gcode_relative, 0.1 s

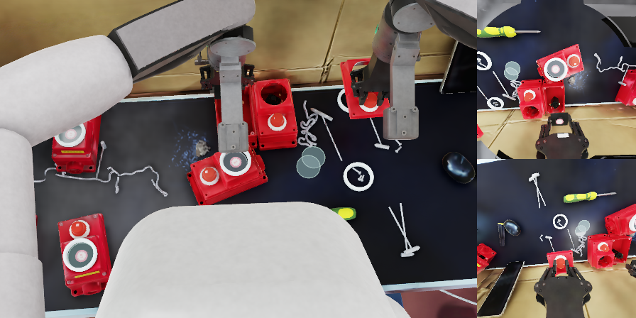R 463 -235 124, -1 0 -100, 11 99 0, 21. L 521 0 95, 21 0 -98, 1 100 1, 45. Camera 8 20 991, 39 -3 -92, -7 -100 0

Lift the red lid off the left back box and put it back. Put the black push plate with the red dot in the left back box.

T1 G91 G1 X-0.1 Y-2.5 Z-0.1 A0.0 B0.0 C0.0 S7.1
T2 G91 G1 X0.0 Y-2.8 Z-0.1 A0.3 B0.0 C0.6 S33.9
